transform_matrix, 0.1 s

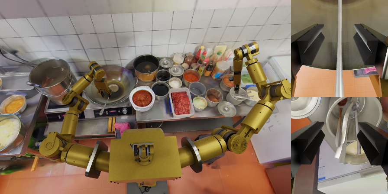R 433 -719 455, -6 -41 -91, 92 -38 11, 45. L 529 305 310, 1 1 -100, -11 -99 -1, 41. Camera -181 -10 1428, 52 -1 -85, -5 -100 -2
right matrix: 0.393 0.917 -0.062 0.433 0.827 -0.382 -0.412 -0.719 -0.401 0.111 -0.909 0.455; gripper: 0.045
left matrix: 0.994 -0.108 0.006 0.529 -0.108 -0.994 0.010 0.305 0.005 -0.010 -1.000 0.310; gripper: 0.041

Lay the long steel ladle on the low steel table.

right matrix: 0.393 0.917 -0.061 0.434 0.827 -0.382 -0.412 -0.719 -0.401 0.111 -0.909 0.454; gripper: 0.046
left matrix: 0.994 -0.111 0.008 0.529 -0.112 -0.994 0.009 0.305 0.007 -0.010 -1.000 0.305; gripper: 0.042
